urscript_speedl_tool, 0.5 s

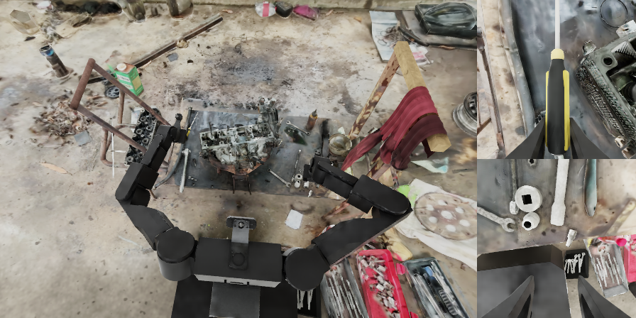R 347 1075 565, 2 100 6, 97 0 -22, 41. L -264 1094 818, 29 86 42, 94 -18 -27, 21. Camera 1205, 1 84 54, 100 -1 0

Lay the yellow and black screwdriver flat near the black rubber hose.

speedl(in_tool([0.007, 0.033, 0.042, -0.02, -0.02, 0.26]), a=5) # right
rq_move(148) # right
speedl(in_tool([0.017, -0.009, 0.102, -0.01, -0.03, -0.03]), a=5) # left
rq_move(255) # left
